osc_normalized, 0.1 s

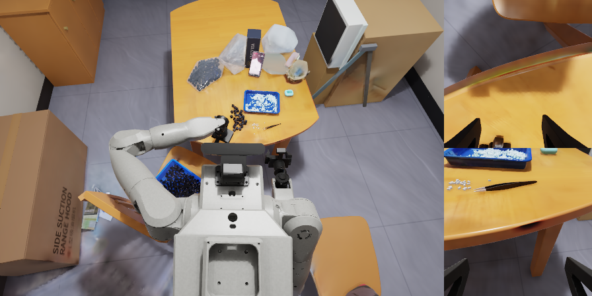R 454 -255 14, 94 -2 -33, -1 -100 3, 89. L 508 40 50, 18 -5 -98, 43 90 3, 54. Camera -171 19 1249, 46 2 -89, 3 -100 -1

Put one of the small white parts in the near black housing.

[0.000, 0.000, 0.000, 0.000, 0.000, 0.000, -0.98, 0.014, -0.045, -0.004, 0.011, 0.001, -0.023, -0.07]
